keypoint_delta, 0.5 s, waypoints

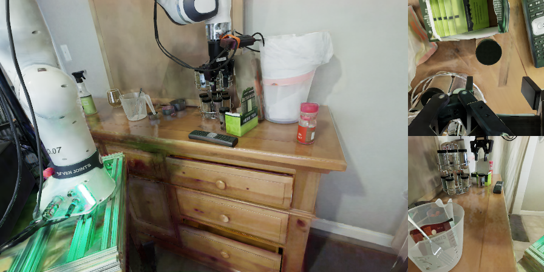R 44 183 776, -4 100 6, -77 1 -64, 60. Camera 360, -4 45 89, 100 10 0

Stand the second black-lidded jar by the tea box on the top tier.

R512607496497501490507500493
